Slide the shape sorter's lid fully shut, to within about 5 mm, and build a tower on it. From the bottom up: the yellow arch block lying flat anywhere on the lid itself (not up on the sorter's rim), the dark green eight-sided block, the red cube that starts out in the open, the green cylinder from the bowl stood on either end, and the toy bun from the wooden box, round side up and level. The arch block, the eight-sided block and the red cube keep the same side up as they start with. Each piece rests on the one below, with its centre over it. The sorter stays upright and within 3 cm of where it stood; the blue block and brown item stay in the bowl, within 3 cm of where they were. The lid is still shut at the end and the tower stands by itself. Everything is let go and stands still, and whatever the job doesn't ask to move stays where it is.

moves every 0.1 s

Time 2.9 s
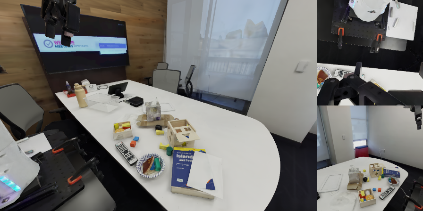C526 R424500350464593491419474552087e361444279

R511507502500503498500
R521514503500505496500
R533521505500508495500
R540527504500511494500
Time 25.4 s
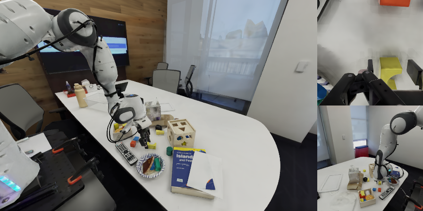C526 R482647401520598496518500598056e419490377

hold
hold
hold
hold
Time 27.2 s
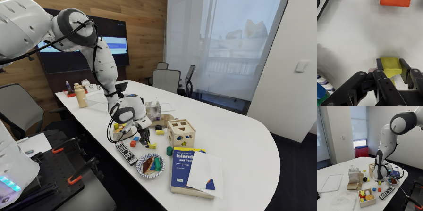C526 R482647401520598497517500599031e419489377

R494466494
R494454493499498500490
R500438494499495500490
R503427494499492501490
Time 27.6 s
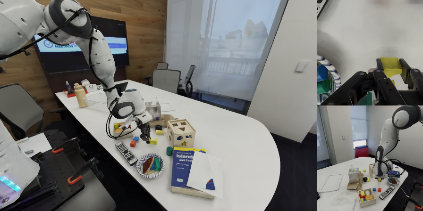C526 R484636402522597498514498599031e417481374

R511421493498490502490
R517419492498489503490
R528424491498489503490
R535430492498489503490
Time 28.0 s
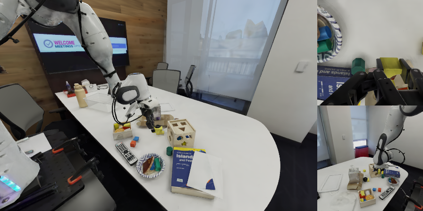C526 R493614402523597501503499600031e414467366

R537446492498490503490
R539459494498491503490
R540470496499492502490
R530481498499494502490
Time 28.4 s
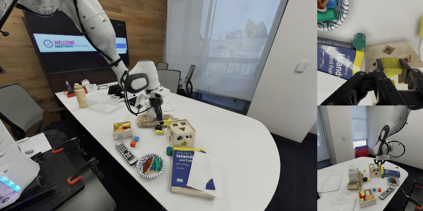C526 R506601400522598502494499600031e417462359

R531488500499494502490
R533492503499493502490
R540493504499493502490
R533497503498495502490
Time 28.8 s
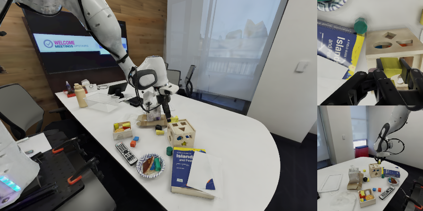C526 R516597399522598504487499599031e421462356

R536506502498494502490
R538514503498494501490
R533516505498494501490
R528524505498495502490
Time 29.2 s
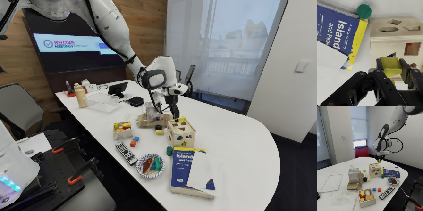C526 R526598399522598505482499598031e427467356

R521529505499495502490
R514526506499496502490
R508527506499497502490
R505525506
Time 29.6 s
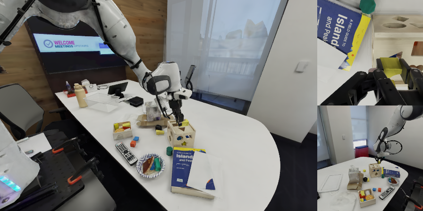C526 R530604398520598504478500598031e432472356

R502519507
R502518507
R502516506
R502516505
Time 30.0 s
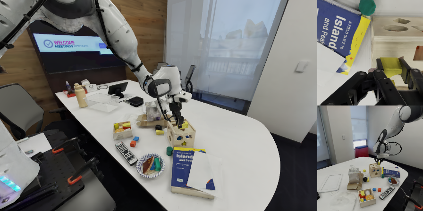C526 R530608399519598504478501597031e433475357

R502516505
R502516505
R502516505
R502515505
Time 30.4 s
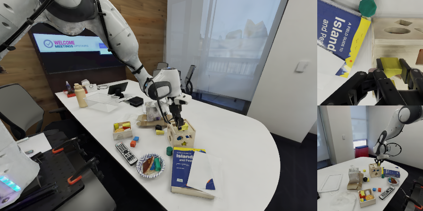C526 R530611399519598504477501597031e434477358

R502512505
R502509505
R502507506
R502506506
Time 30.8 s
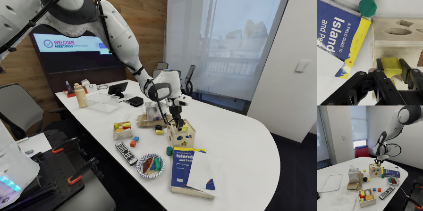C526 R530612399519598504477501597031e435478358

R501505505
R501504503
R501503501
hold
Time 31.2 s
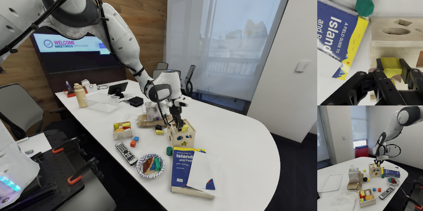C526 R531614400519598504478500597031e435479359

hold
hold
hold
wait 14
R499499500500500500522
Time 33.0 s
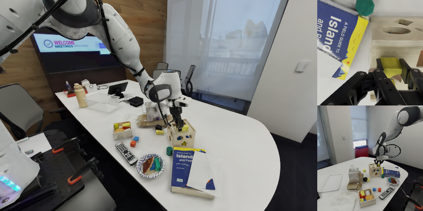C526 R531614400520598504478500597031e435480359

R499499500500500500522
R499499500500500500522
R499499500500500500515
R499499500500500500507
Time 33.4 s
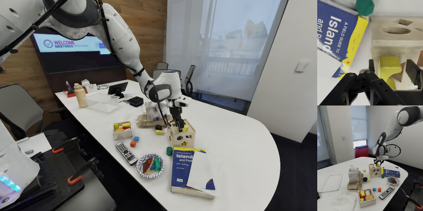C526 R531614400520598504478500597053e435479359

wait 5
R498500499
R498500499
R497489499
R497479499
R493469498500502499506
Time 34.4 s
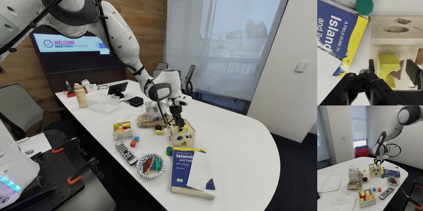C526 R531611400520598505478499598054e434477358

R489464496500503499506
R476469488499505498500
R464477481498508497500
R468487482498507498500
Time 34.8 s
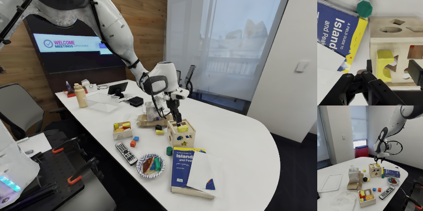C526 R526603399522597505480499598059e429470357

R465499480499508497500
R465507478499509496500
R469510477500510495500
R472519478500510495500
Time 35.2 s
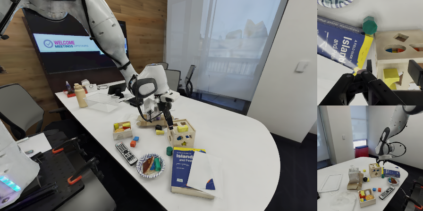C526 R515606393525597503486500599059e424466357

R476526481500511495500
R482527484500510495500
R491535488500511495500
R500541491500511494500
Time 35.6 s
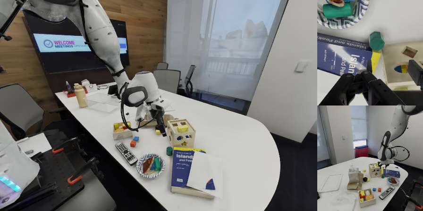C526 R508613388528596501494500600059e423467360

R506545494500510494500
R508540498500509495500
R511536502500507495500
R515530506501506496500
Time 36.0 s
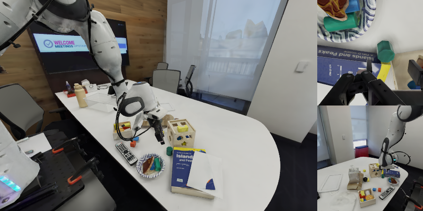C526 R506624384531595498500502600059e425474365

R518526509501505496500
R518523509501505497500
R517521508501504497500
R515517508502504497500
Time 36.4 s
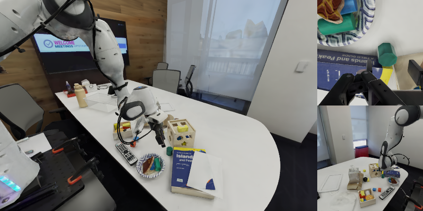C526 R508628385532595497503502600059e426479367

R515515507502503497500
R514515507502503498500
R515515507502503498500
R516516506502503498500
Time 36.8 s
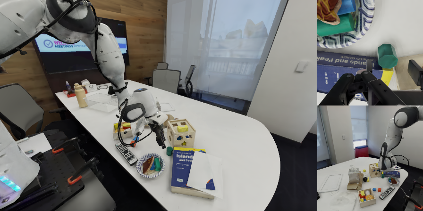C526 R508631385533594498503502600059e427482368

R515514506501503498500
R514512506501502499500
R512510507
R512508507502502499500
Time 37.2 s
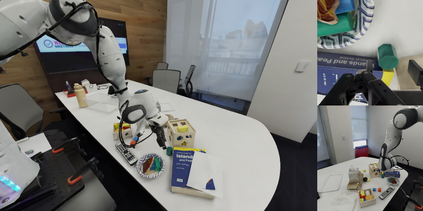C526 R509632385533594497503502600059e428483368

R511507506502502499500
R511507506501502499500
R509507504
R506506503
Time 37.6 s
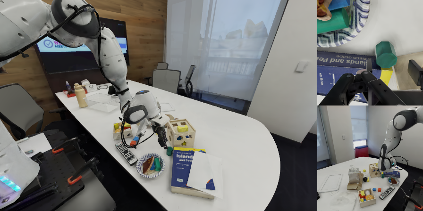C526 R511633386534594498505500600059e429485368

R503504502
R501501500
hold
R500498499
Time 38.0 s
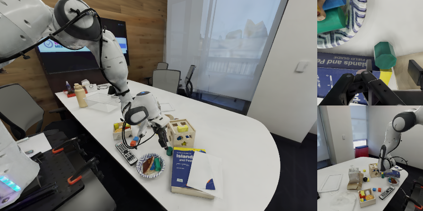C526 R512635387534594498505500600059e429487369

R499497499
R499498498
R499498498
R499498499
R498498499
R498498499
R498498500
R498498500
R503505502
R508511504
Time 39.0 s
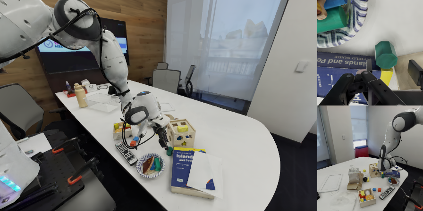C526 R512635387534594498505501600059e429487369

R510511504
R512516503
R512520502
R511519501
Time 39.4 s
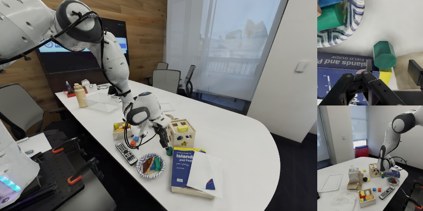C526 R514636387533594497505501600059e430489369

R510519500
R509519500
R508518501
R508516501
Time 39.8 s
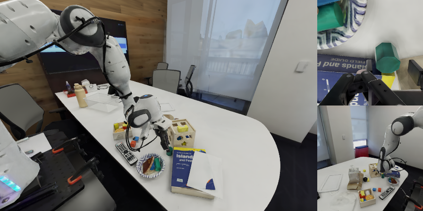C526 R515639387533594497505502600059e431492370

R506516501
R505516501
R503517501
R503515502
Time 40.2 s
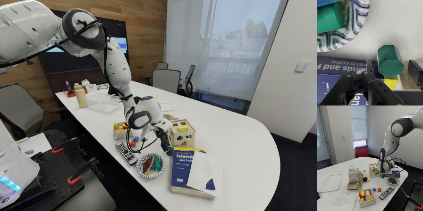C526 R515642386533594496505503600059e432493370

R503512503
R504510504
R505508504503500499500
R505508504503500499500
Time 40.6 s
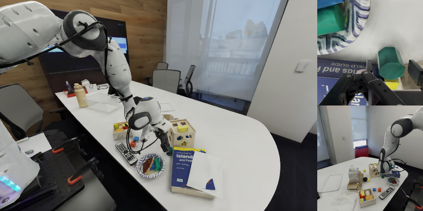C526 R515643386533594496505502600059e432494370

R505508503
R505507502
R503505501
R502503501
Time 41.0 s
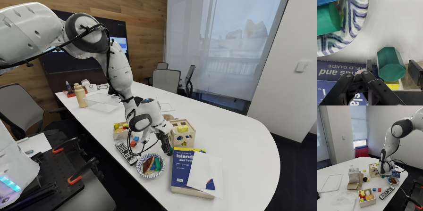C526 R516644386533594498505500600059e434496369

R500501502
R499499502
hold
hold
